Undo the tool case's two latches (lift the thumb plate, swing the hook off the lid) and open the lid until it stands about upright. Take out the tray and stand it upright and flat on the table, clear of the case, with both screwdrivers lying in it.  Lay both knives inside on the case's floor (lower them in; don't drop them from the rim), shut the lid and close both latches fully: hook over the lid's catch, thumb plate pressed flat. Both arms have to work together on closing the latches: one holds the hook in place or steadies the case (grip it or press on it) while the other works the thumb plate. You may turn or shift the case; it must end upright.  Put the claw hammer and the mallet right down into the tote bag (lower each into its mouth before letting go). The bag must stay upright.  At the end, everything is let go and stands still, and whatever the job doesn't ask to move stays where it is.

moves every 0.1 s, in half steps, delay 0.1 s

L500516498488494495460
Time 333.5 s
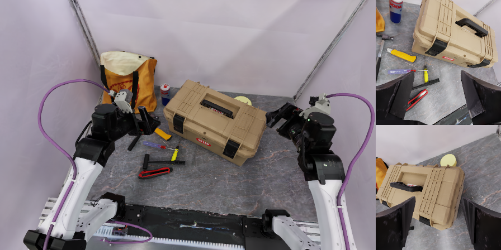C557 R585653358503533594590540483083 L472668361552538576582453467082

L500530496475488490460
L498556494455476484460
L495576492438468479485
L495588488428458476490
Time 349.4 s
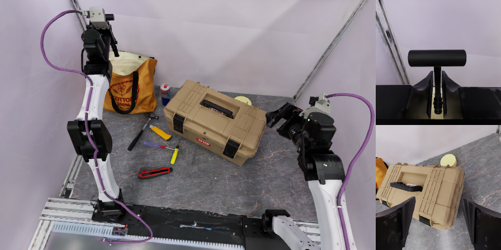C557 R585653358503533594590540483083 L425629451494479598600501506011

L497598508484498499490
L495606508484498499490
L495600508486498499490
L493598517484498499490
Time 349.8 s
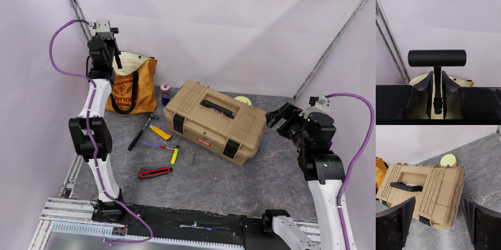C557 R585653358503533594590540483083 L425649453494492600600501506011

L492606527478498500490
L491618541468498499490
L492630551458498497490
L490620551454498498490
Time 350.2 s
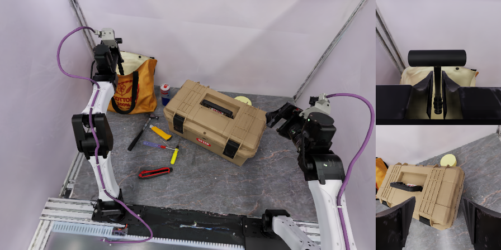C557 R585653358503533594590540483083 L424665459494505600600500506011

L492604545454498498490
L493582533458498497490
L494572523464498499490
L492556507472498498490
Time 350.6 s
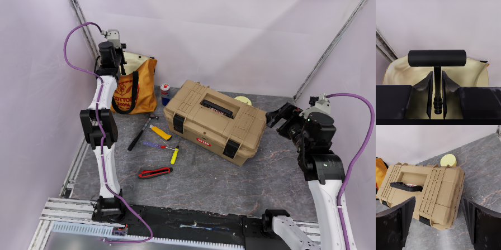C557 R585653358503533594590540483083 L424676466494521598600500506011

L494542494480498500490
L495524490486498499490
L495506492494498500490
L494498496
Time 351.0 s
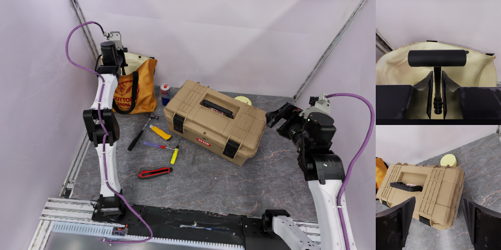C557 R585653358503533594590540483083 L424683466494531595600500506011

L494498496
L494496498
L496496498
L498496498
L498494498
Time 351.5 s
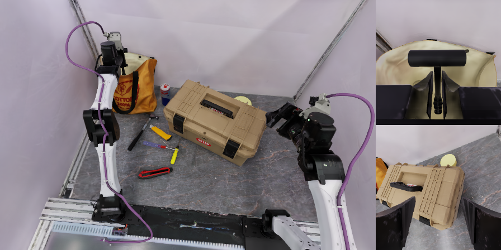C557 R585653358503533594590540483083 L424683466494532595600500506011

L498494500
L498494500
L498494500
L498494500
L500494500
L500496500
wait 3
L500498500500500500540
L500498500500500500540
L500492500500500500540
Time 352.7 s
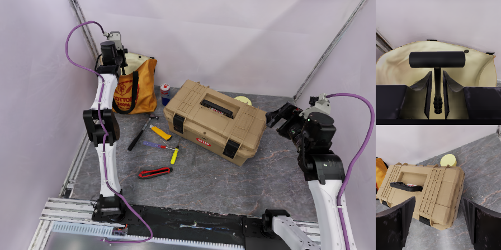C557 R585653358503533594590540483083 L424682466494531595600500506047

L500488500498500500531
L500486496494500500527
L499494492488500499516
L501518484480500498500
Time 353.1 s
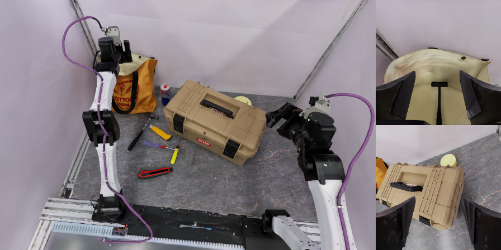C557 R585653358503533594590540483083 L424672466494526597600500506078

L500540478474500498500
L503550462470500498500
L504540452470500498500
L506510427474500498500
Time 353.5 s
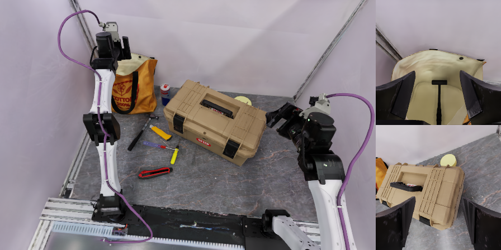C557 R585653358503533594590540483083 L424672464494531595600500506078

L506456403482500497500
L508402377492500499500
L509364365
L516408368494510498500
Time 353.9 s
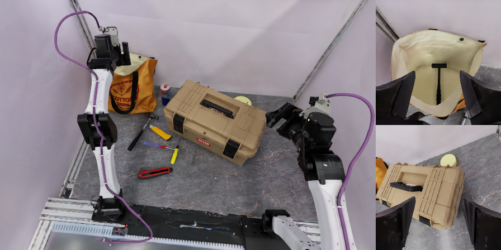C557 R585653358503533594590540483083 L425666449494541591600500506078

L520470378480520498500
L530554375458528501500
L537616365438536507500
L547654356431542517500
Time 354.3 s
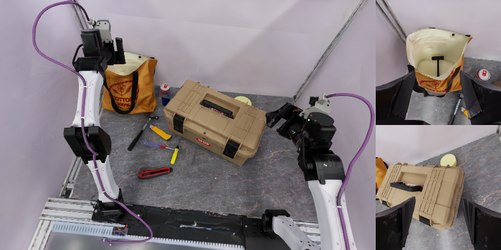C557 R585653358503533594590540483083 L427657433499543590600501501078

L553652353434544525500
L555650359440548527500
L560648369446552526500
L561656381445552520500
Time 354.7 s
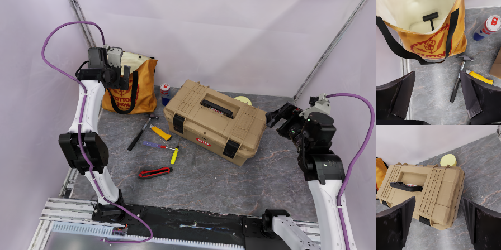C557 R585653358503533594590540483083 L433681410507572569597510480078

L555664387445548516500
L552668398441538511500
L550670402436532505500
L548658420434518505500
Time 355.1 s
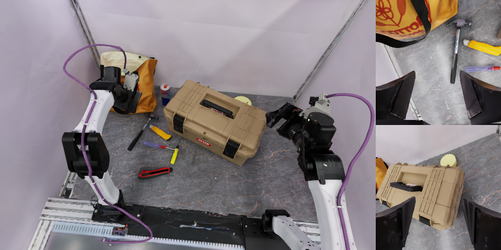C557 R585653358503533594590540483083 L438701398511586550592510462078

L541662435430506508500
L532644443435498509500
L522610450445492510500
L511556463464492507500
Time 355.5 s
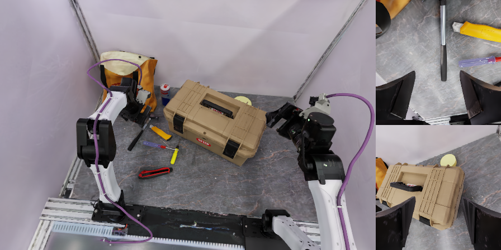C557 R585653358503533594590540483083 L445724391509597521589501455078

L504522472478494504500
L502512470484496501500
L503514468484498501500
L503516466482498501500
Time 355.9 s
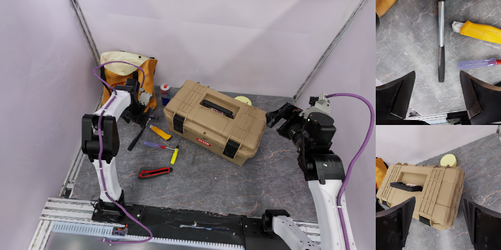C557 R585653358503533594590540483083 L445724392508598520590501457078

L503516466482498501500
L504516470484498501500
L504514480488500501500
L503512488494500500500
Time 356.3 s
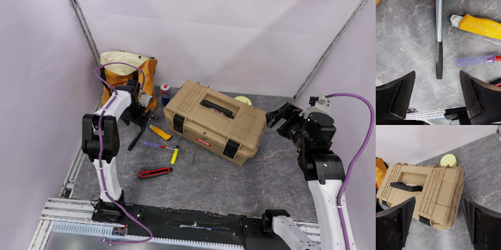C557 R585653358503533594590540483083 L446725388507599514591499458078

L502508494
hold
hold
hold
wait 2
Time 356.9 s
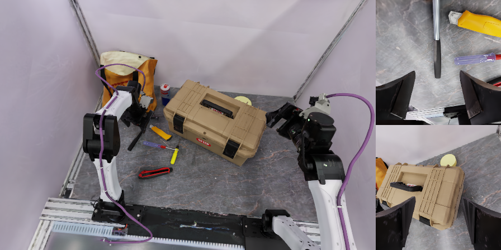C557 R585653358503533594590540483083 L446726387507599512591499458078

hold
L500498504
L500496506
L500496504
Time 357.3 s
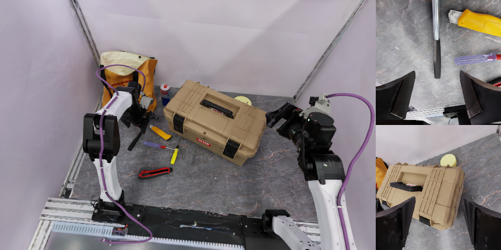C557 R585653358503533594590540483083 L446727387507599512591499458078

L500496502
L500496502
L498508498504500498466
L496520494508500495466
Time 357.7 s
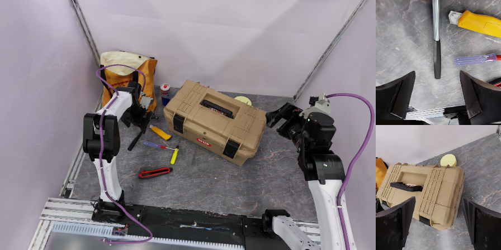C557 R585653358503533594590540483083 L446727388507599513591499458068

L493540489513500493476
L492540495521500490500
L497520510525500490500
L498512528525500490500
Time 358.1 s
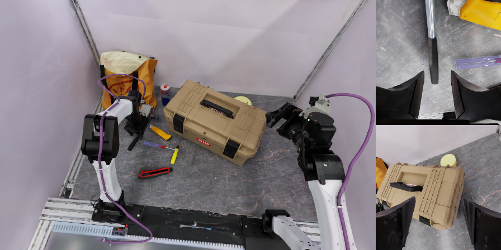C557 R585653358503533594590540483083 L445737381508599512591498459044

L501508536521502492500
L502512530515502493500
L502514520511502493500
L501512516508502493500
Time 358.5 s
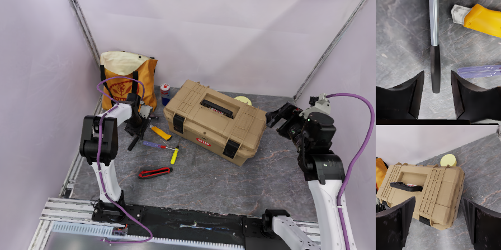C557 R585653358503533594590540483083 L445739385509598520591500459044

L501516510506502496500
L501516510504502496500
L501522508
L501524508
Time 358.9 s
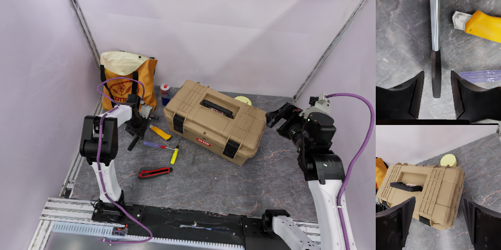C557 R585653358503533594590540483083 L445741386509597523591501459044

L500524506
L500522502496502496500
L500516500496502496500
L500512500
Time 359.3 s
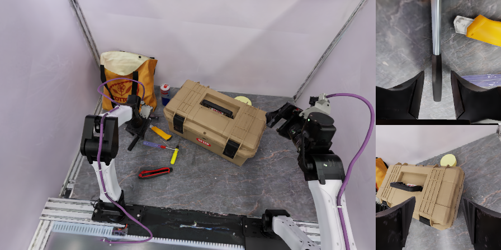C557 R585653358503533594590540483083 L445742386509597523591501459044

L500510500
L500510500
L500508500
L500504502
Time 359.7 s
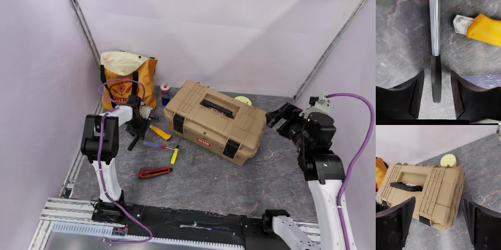C557 R585653358503533594590540483083 L446743386510597522591500459044

hold
hold
hold
hold
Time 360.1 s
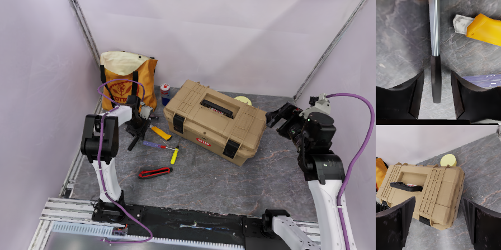C557 R585653358503533594590540483083 L446743386511597522591499458044

hold
hold
hold
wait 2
L500502502502500500460
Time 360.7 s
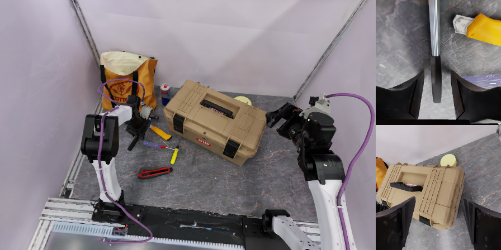C557 R585653358503533594590540483083 L446743386511597521591499458044

L500500502502500500460
L500500500500500500470
L500500498500500500483
L498500498500500500483
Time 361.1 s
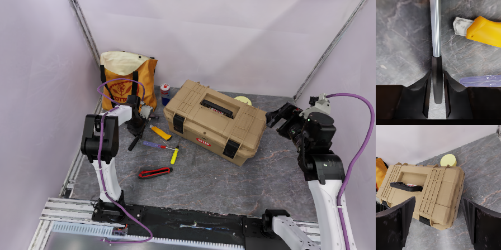C557 R585653358503533594590540483083 L446743387511597522591499458018

L500500498500500500483
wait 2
L484498495
L467496495
L453496486
L442496476498502502490
L441496461498506504490
L444496446496510504490
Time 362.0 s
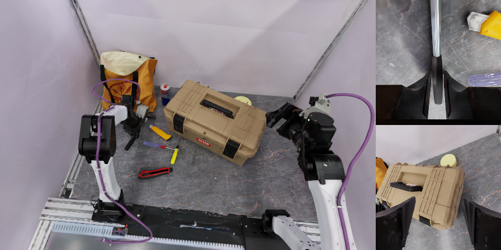C557 R585653358503533594590540483083 L440743387514596524591497458018

L443496436494516506490
L444496430494520506490
L448496432494526504490
L457496433492528505490
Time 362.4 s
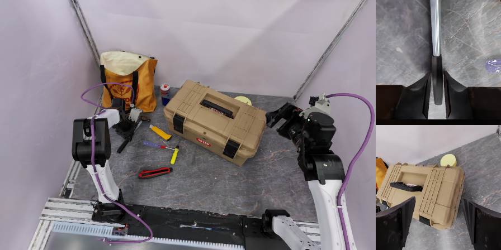C557 R585653358503533594590540483083 L432743382514596524588499453018

L467496442492528505490
L476496446492528505490
L482496447492526503490
L484496449490524503490
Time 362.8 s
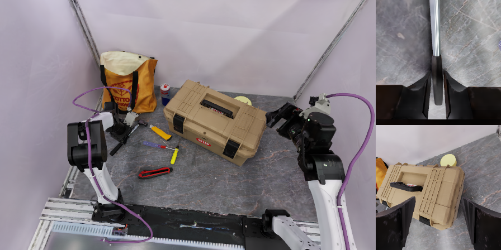C557 R585653358503533594590540483083 L427743378516596524582500443018

L484496449490522503490
L488496451488518503490
L486496449488518503490
L486496447488518503490
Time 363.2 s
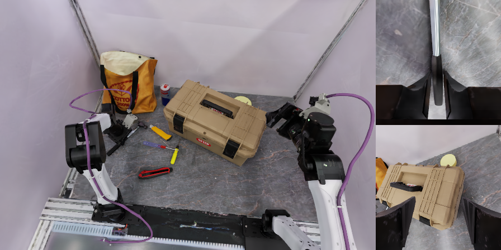C557 R585653358503533594590540483083 L425743377519595524576501435018

L486496447488516503490
L490496449488512503490
L494496452486508503490
L496496454486504503490
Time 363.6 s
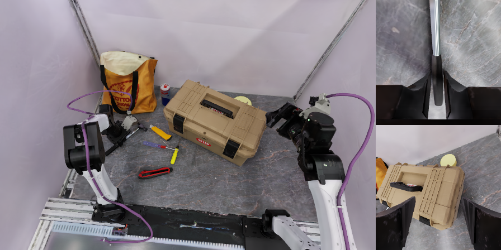C557 R585653358503533594590540483083 L424743376520595523571502430018

L496496454486502503490
L496496454486500503490
L497496458486498503490
L499496468488498503490
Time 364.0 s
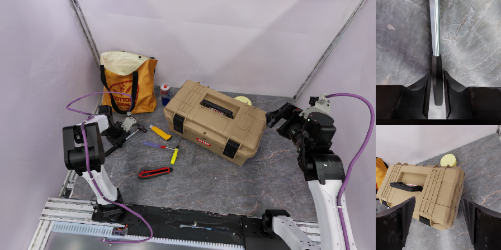C557 R585653358503533594590540483083 L423743372520596521571500429018

L501496482492500503490
L501496492
L502494500
L502494506
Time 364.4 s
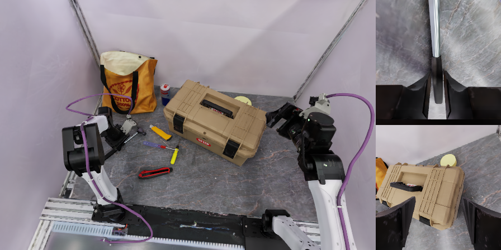C557 R585653358503533594590540483083 L422743369519597516571498429018

L503494508
L503494510
L501494512
L501496512
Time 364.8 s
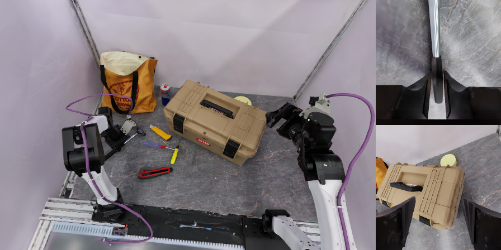C557 R585653358503533594590540483083 L422743368518597515571497429018

L501496512
L501496512
L501496512
L501496512506500498523
L501496512504500498523
L509492515500500502521
L518490523496500504500
L531486536489498509500
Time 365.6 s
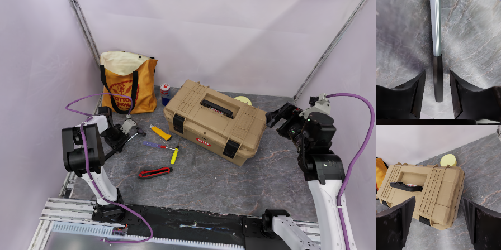C557 R585653358503533594590540483083 L423741370518597517571499429040

L541488541483498515500
L547504538472494520500
L544522525466492523500
L535528513464490523500
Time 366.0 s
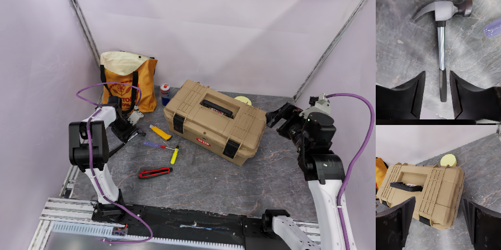C557 R585653358503533594590540483083 L431737381512598514569502427040

L522532504468490521500
L514530499471490518500
L508532495475492518500
L506532494477492516500
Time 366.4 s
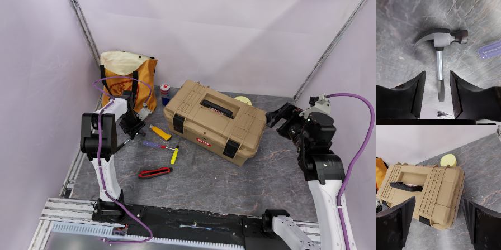C557 R585653358503533594590540483083 L436738385505600505571500429040

L506530494479494514500
L506530494483496511500
L504532496483496511500
L504534494485498511500
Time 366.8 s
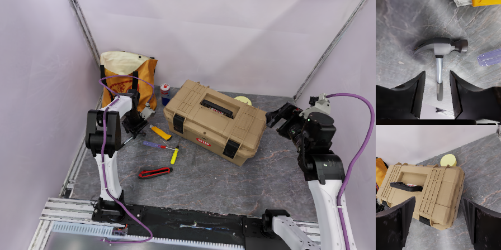C557 R585653358503533594590540483083 L437739386502600502572500430040

L502534494485498511500
L499530490487498509500
L497526490487498507500
L495522490489498507500
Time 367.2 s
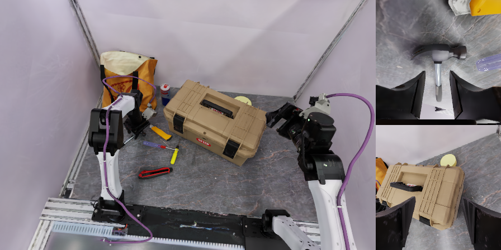C557 R585653358503533594590540483083 L439741386500600499572499430040

L495524490489498507500
L495524488489500507500
L495524488489500507500
L497522488490500505500
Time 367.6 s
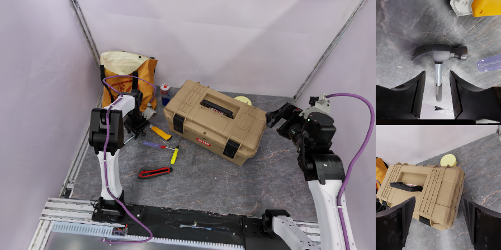C557 R585653358503533594590540483083 L438742386499600497572499431040

L499514492494500504500
hold
hold
hold
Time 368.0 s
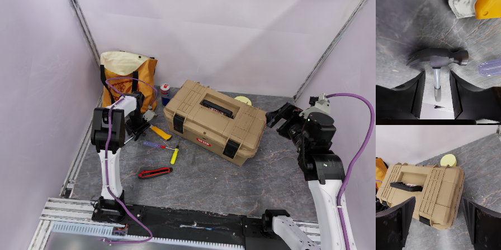C557 R585653358503533594590540483083 L438744385497600495572499431040

hold
hold
L500500500500500498460
L500500500500500498460
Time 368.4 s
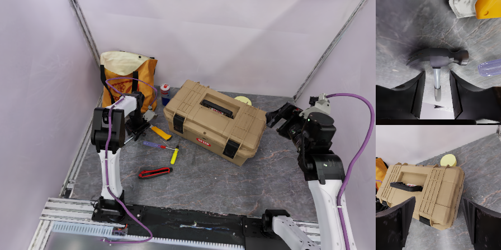C557 R585653358503533594590540483083 L438744385497600495572499431025

L500500500500500498475
L498500500500500500490
L498500500500500500490
L498500500500500500490
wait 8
L500468500
L502438500
L500386500
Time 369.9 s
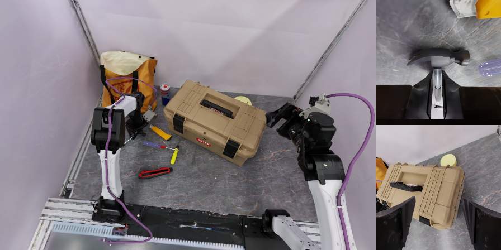C557 R585653358503533594590540483083 L438742385497600495572499431011

L500344498
L499312486502500500490
L500294474502502500490
L503288456518506501490
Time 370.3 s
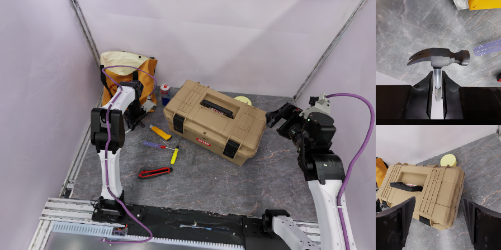C557 R585653358503533594590540483083 L439723390497600498572501431011

L504290446534508501490
L500308448550500500490
L497322464560490495490
L487350487563478491490
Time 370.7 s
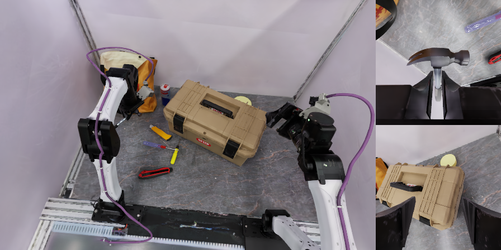C557 R585653358503533594590540483083 L439694385499598518572513432011

L481374508565468487490
L478386524567464483490
L475380534573460478490
L477366540578462476490
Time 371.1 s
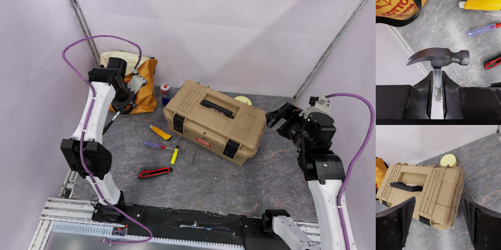C557 R585653358503533594590540483083 L437680384500591541582524448011

L481354542584464473490
L483346541588466471490
L483340541590468469490
L482334546592472469490
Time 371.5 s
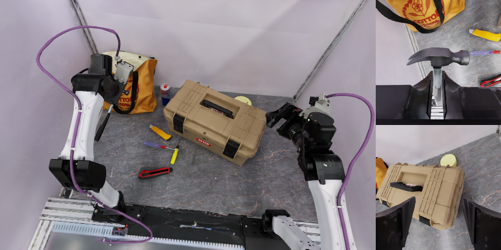C557 R585653358503533594590540483083 L434665386499575567592527471011

L482324548594474469490
L482316550598478466490
L482306548600480466490
L481296544604484466490
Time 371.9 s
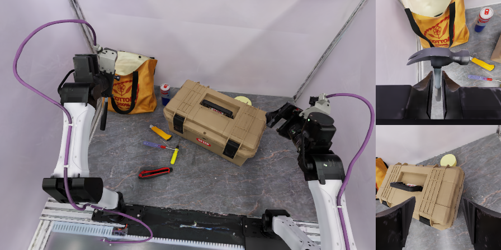C557 R585653358503533594590540483083 L430651391497552586598519492011

L483284539608486467490
L487290561604492472490
L489296583598494476490
L494330623583498483490
